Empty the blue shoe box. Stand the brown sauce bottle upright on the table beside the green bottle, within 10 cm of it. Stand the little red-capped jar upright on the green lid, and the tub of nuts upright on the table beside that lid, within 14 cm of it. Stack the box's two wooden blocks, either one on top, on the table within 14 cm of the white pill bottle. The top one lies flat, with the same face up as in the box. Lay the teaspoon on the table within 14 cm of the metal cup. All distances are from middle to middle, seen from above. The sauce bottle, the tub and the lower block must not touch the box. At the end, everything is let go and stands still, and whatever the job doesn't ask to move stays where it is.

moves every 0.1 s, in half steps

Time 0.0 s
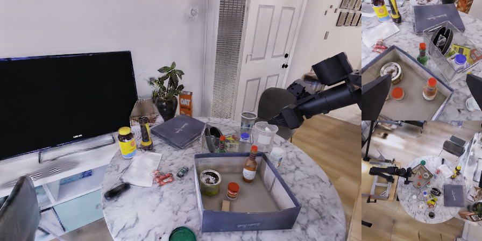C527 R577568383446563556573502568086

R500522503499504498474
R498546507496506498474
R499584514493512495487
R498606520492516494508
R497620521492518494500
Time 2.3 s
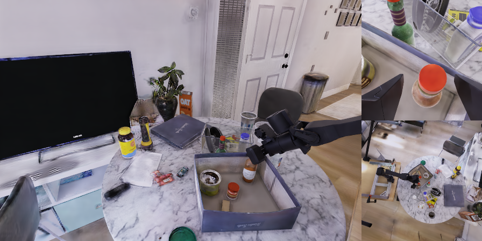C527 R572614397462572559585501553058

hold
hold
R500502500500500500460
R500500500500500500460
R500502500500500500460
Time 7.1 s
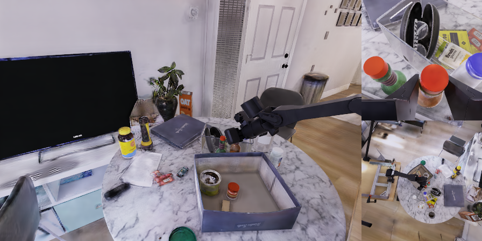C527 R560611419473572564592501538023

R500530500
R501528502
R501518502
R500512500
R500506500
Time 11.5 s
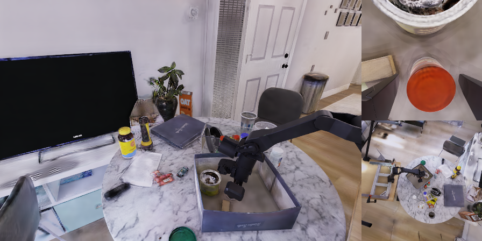C527 R550644374485599507548501588069

R500500500502498499460
R500500500502498499460
R500500500500500500460
R501500502500500500462
R500500500500500500463
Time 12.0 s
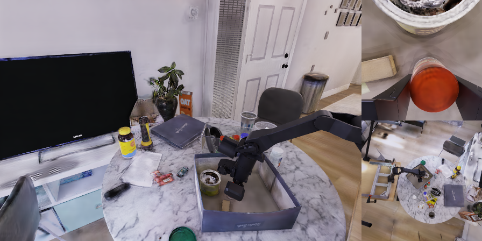C527 R549644374485599507547501588038

R500500500500500500463
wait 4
R500476497
R500452497
R490416482501492502490
R480396467503486503490
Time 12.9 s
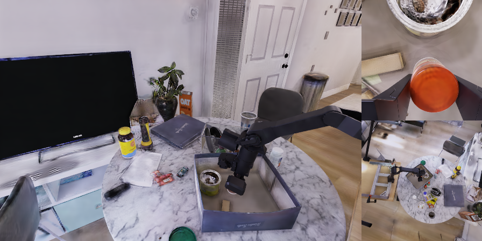C527 R548633372485599507545501589038

R468392440504478502490
R458398425504472502490
R448412407505466503490
R445424400507464505490
R438448392506464508490
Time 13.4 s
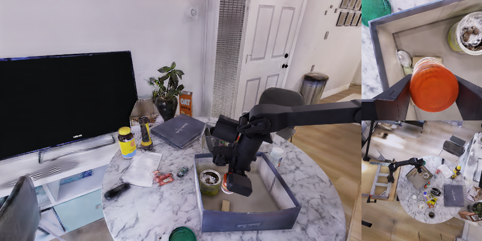C527 R536611352480598506519498598038

R435462388506464508490
R430484386508462506490
R426498387512460508490
R421524409515456506490
R417540429517454504490
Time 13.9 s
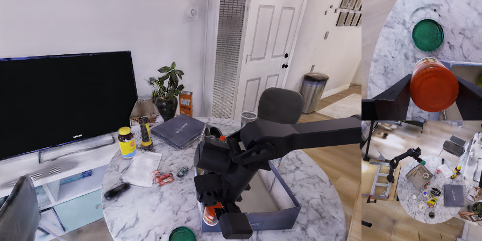C527 R519610327472596506488491599038

R417562473518454500490
R418578501523452496490
R431586529520460493490
R446584538518466493490
R466570528510480497490
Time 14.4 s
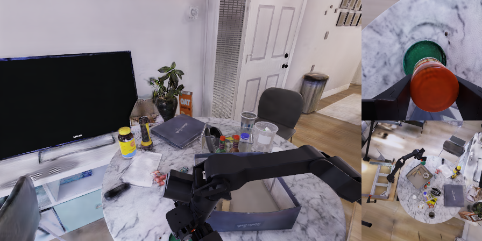C527 R501631328474596510451478584038

R483558517504490499490
R494532505
R498510501
hold
hold
R498510501
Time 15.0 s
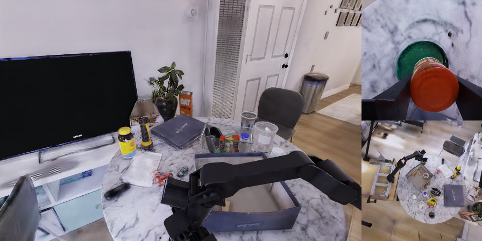C527 R499637330474596510448477582038

R498524501
R498530501
R500526500
R500516500
R500514500
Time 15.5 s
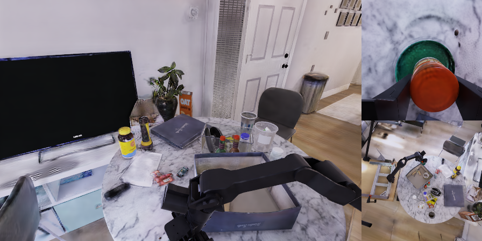C527 R499643330473596510448477582038

R500506500
hold
hold
hold
R500502500502500499524
R500502500502502499524
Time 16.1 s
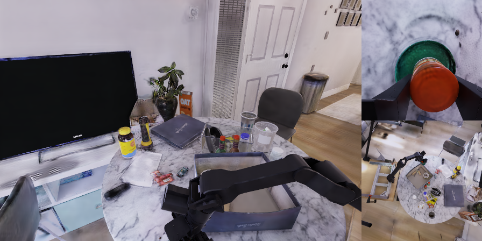C527 R499643330473596511448477582048

R505482496500500500523
R512466495
R514438501497506503500
R515418506494512505500
R512400537485532513500
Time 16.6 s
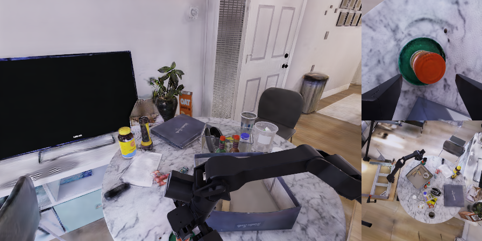C527 R501632330473596510452477585061

R511392566477548516500
R536412590474550509500
R561432600476546499500
R579474606478538490500
R587500610483536486500
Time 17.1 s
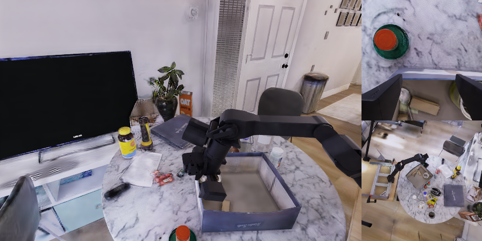C527 R512613351471596504490493599061

R582530604489532483500
R574546597491530484500
R555546574495524488500
R542540559498518491500
R520522530499508496500
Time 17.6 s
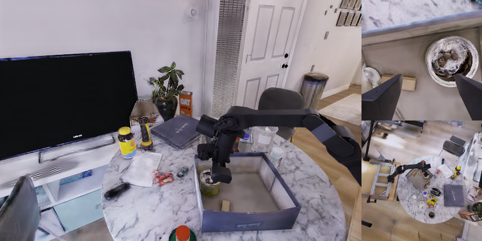C527 R529623373483599502514500599061

R506506510
hold
hold
hold
hold
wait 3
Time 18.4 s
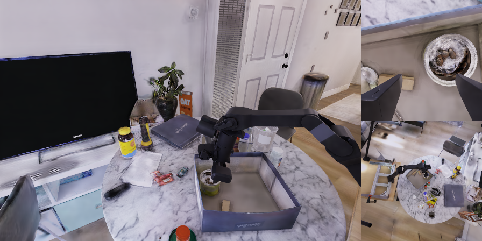C527 R529623374484599502514501599061

R496516501500500500467
R490534501500500500467
R487550500500502500480
R486554502
R488548502
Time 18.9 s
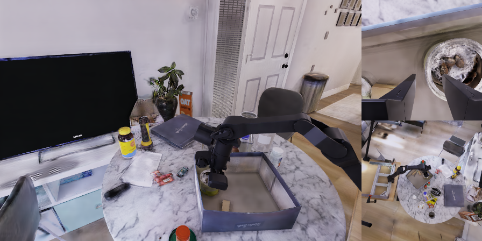C527 R527633374483599502514500599028

R491542502
R494528500
R497520500
R499510498
hold
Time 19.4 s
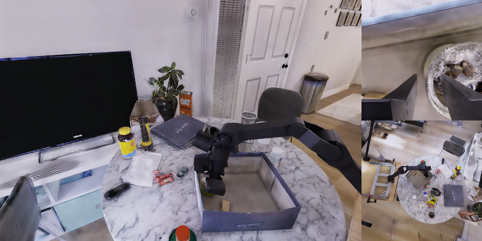C527 R526638374483599502514500599027

hold
hold
R500502500499500498473
R500500500500500500473
R500500500500500500487
